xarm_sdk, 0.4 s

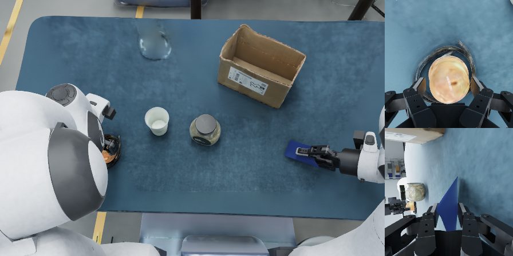R 329 -263 51, 32 81 -49, -16 -46 -87, 30. L 353 352 49, -3 -1 -100, -41 -91 2, 71. Camera 20 60 1041, 37 1 -93, 0 -100 -1
right.set_servo_cartesian([328.7, -263.3, 50.8, -119.3, -0.9, -20.7])
right.set_gripper_position(300)
left.set_servo_cartesian([353.4, 352.3, 49.4, 179.1, 1.2, -24.2])
left.set_gripper_position(710)

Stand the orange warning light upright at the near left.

right.set_servo_cartesian([315.9, -304.2, 58.9, -120.2, 1.8, -21.9])
right.set_gripper_position(296)
left.set_servo_cartesian([359.2, 353.5, 46.7, 180.1, 0.2, -25.2])
left.set_gripper_position(850)
